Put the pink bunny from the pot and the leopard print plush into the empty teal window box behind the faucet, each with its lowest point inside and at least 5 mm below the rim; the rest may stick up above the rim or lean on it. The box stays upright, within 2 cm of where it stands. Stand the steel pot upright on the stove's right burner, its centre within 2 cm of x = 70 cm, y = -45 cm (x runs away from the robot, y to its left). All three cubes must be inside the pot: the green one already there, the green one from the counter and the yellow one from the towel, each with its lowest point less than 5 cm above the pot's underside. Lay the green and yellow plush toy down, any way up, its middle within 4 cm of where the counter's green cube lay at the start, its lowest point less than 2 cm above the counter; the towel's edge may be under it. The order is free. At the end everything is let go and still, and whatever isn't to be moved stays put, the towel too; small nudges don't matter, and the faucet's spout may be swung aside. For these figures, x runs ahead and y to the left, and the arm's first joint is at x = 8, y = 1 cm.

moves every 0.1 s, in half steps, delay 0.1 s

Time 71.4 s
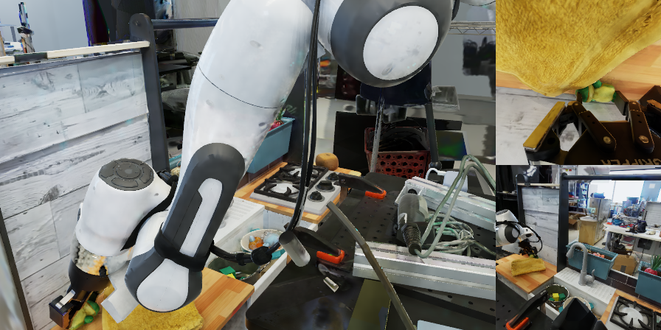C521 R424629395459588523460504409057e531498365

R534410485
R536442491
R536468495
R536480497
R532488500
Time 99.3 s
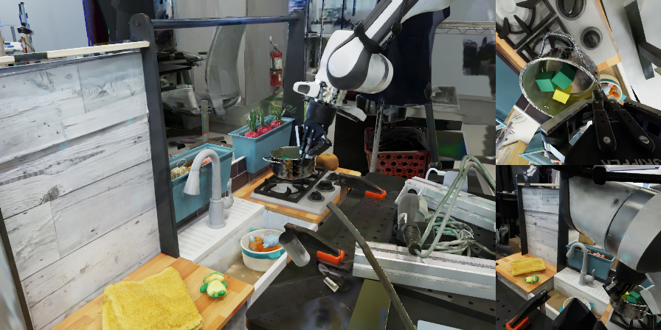C521 R540600504473596495547509412006e620460450

R511504565502498507494
R513504570501498509494
R515506572501496509494
R519504583503496510494
R512504567503498508494
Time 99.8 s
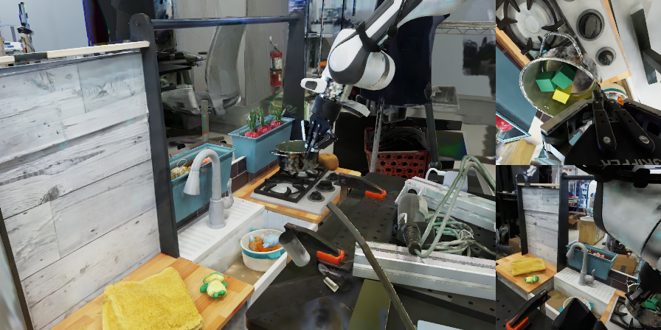C521 R545600517471596496548511413006e624465452

R513506570503498508494
R516508573502496507494
R518506580502496507494
R512506569502496507494
R510512562502498507494
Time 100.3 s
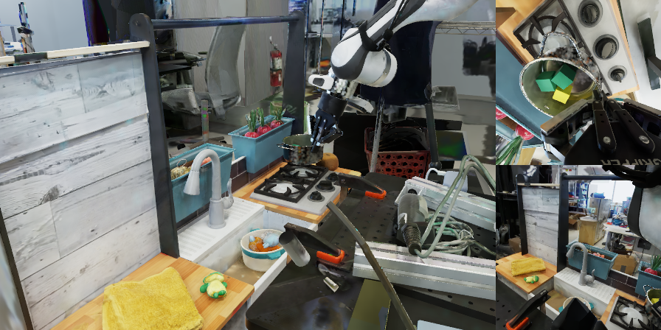C521 R551600530469595497550514414006e627472453

R507518552502498507494
R506520545500500506494
R504520540
R501516535
R498514532
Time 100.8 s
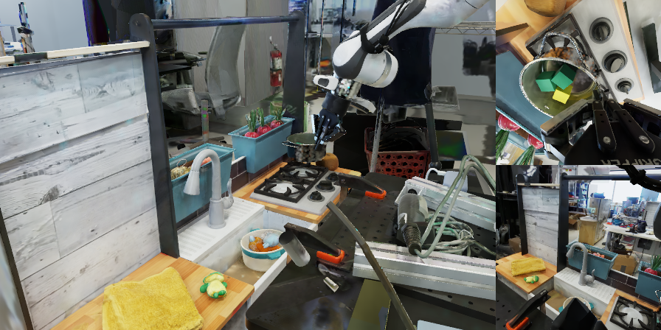C521 R555602538468595497550515415006e628477455

R496512526
R496510526
R495510524
R495510524
R493510519
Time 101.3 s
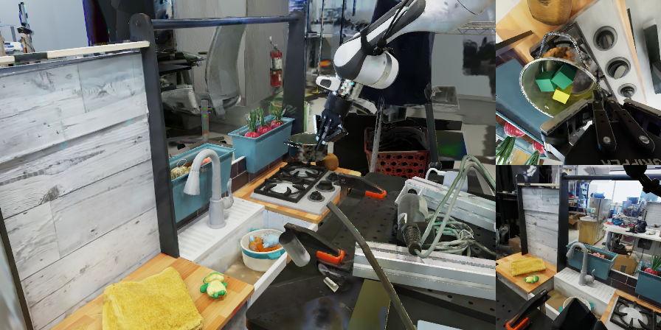C521 R557603542467594497550515415006e628481456

R490508515
R487508510
R486506508
R486504508
R487504506
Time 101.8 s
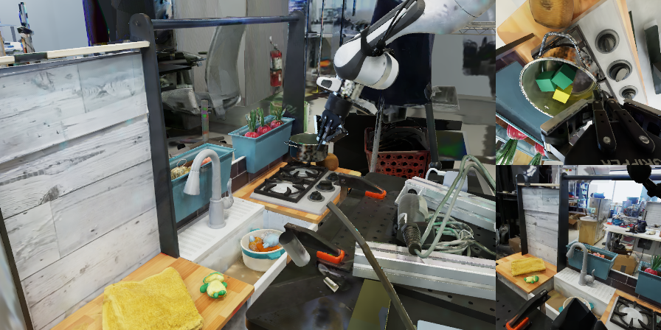C521 R557604543466594497550515415006e628482456

R489504506
R492504503
R497504503
hold
R504500501
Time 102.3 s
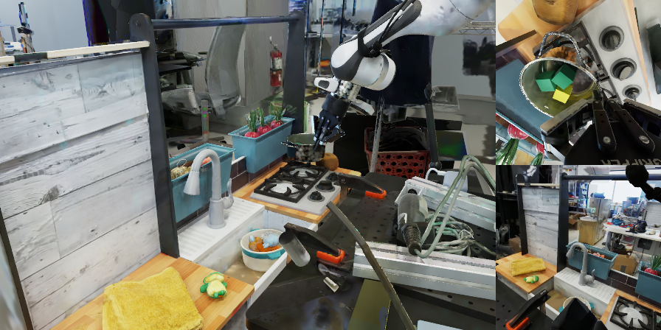C521 R555604544466594497550515415006e627484456

R504500500
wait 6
R500516500
R497528501
R495530502
R493534506
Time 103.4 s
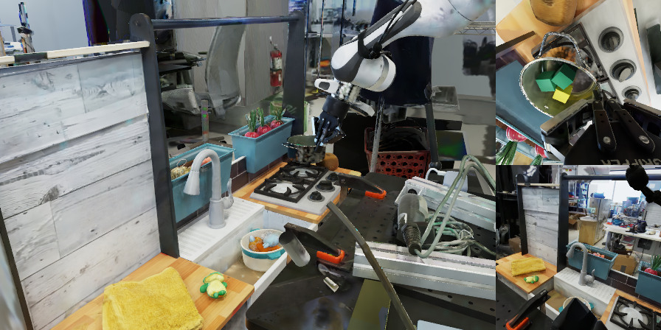C521 R556606544466594497550515415006e627485457

R492534510
R490530513
R490524513
R492522514
R495522513
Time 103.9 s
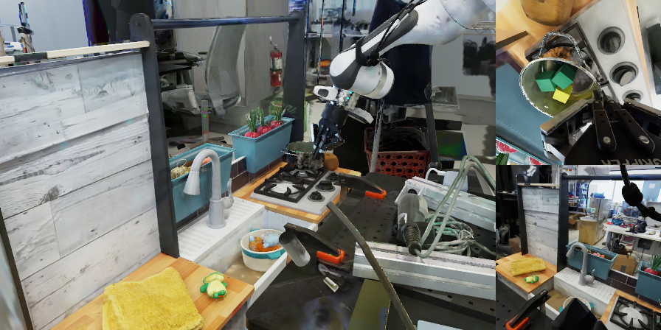C521 R555611543466594496550514415006e625488457

R495516513
R495518513
R495520513
R495516513
R496514511504500500518
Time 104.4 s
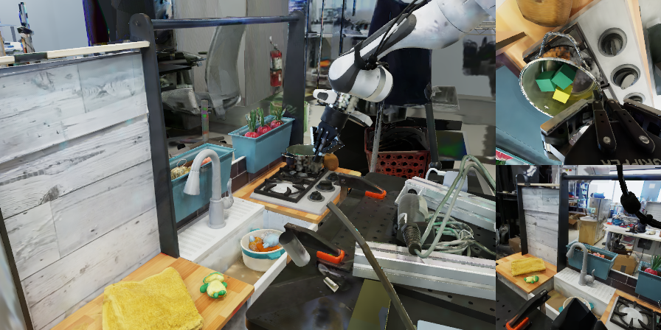C521 R555613544466594495550514415006e625490457

R496510511504500500518
R496508511504500500517
R496508509504500500507
R494510509
R495510507
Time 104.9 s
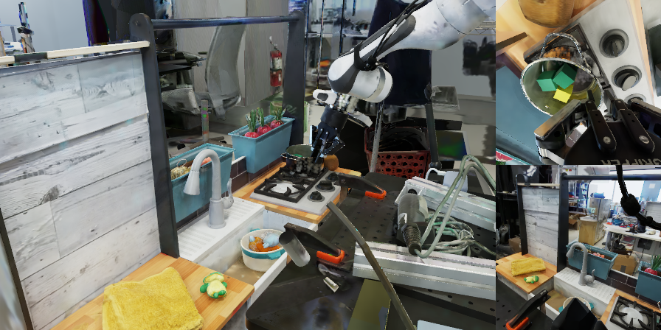C521 R555614544466594496551515415024e624491458

R496508505
R499506504
hold
hold
hold
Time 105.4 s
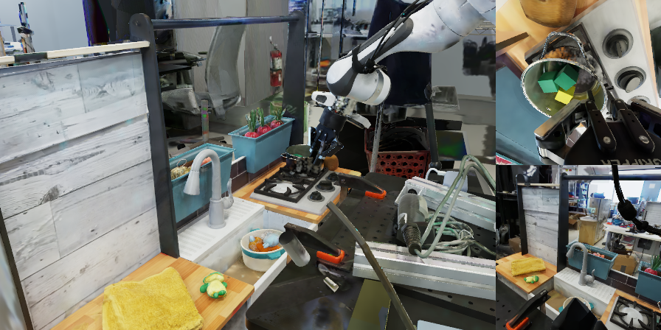C521 R554615545466594497551516415024e623492458

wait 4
R512474496
R521450495
R531428493500500500512
R540410486498500499512
R542402476497500501536
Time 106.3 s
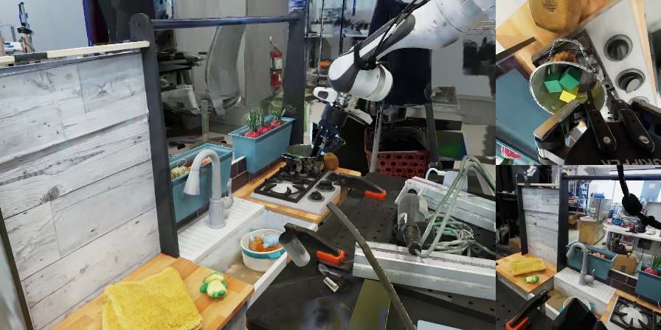C521 R556611548466594499550517415031e625489457

R544402466496498500527
R542404459494498500540
R542406454491498501540
R531430454491498501534
R519452456491498501525
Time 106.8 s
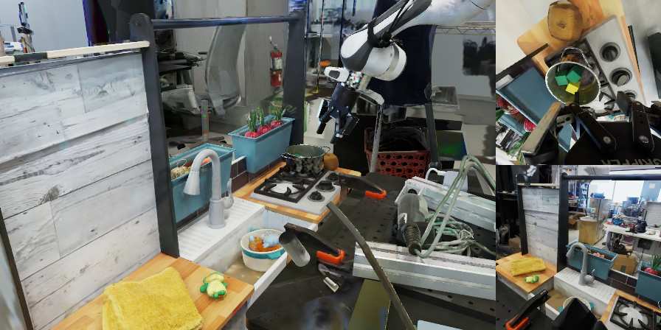C521 R563596549466594502549519415069e631479455

R508474458491498501515
R501484460491498501506
R499486465491498501500
R502486468491498501500
R503484475494498500500
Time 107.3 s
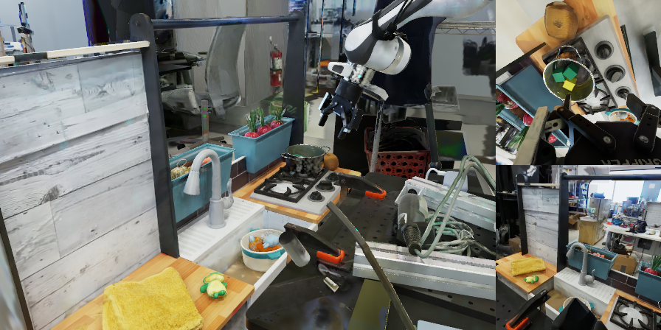C521 R564593546466594500550518415090e633475453

R507486483
R504490491
R501496496
hold
R497504501
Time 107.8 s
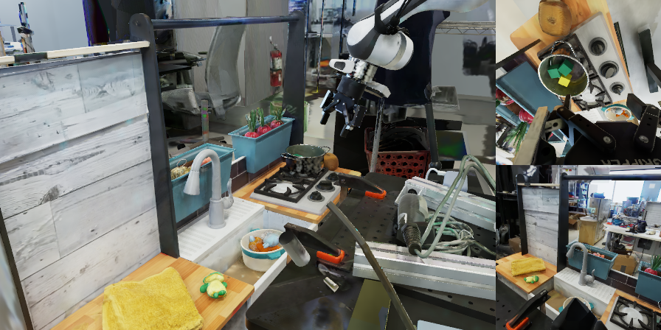C521 R565591543466594497550515415090e634472452

R499504504
R499504504
R498504506
R498502506
R498502506
R498502506
R498502506
R498502506
R498502506
R498502506
R498502506
R498504506
R499504504
R499504504
R497504503
hold
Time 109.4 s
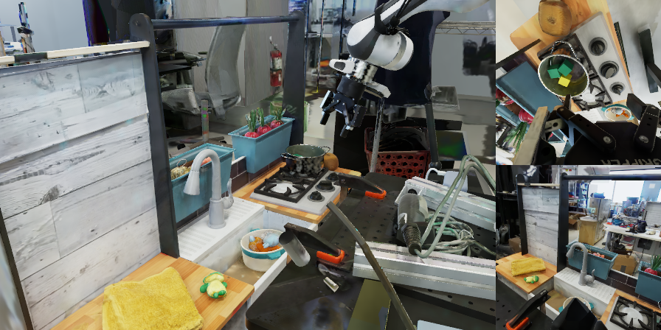C521 R565591543466594497550515415090e634472452

hold
hold
hold
hold
hold
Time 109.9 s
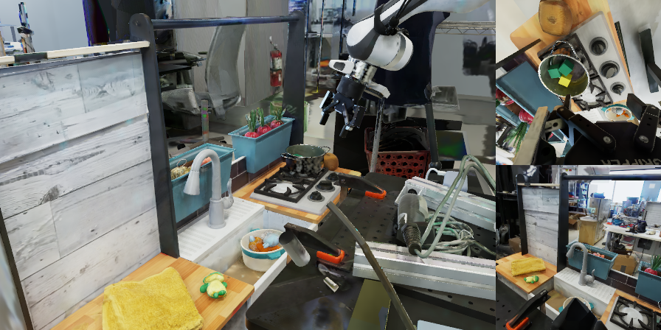C521 R565591543466594497550516415090e634473452

done
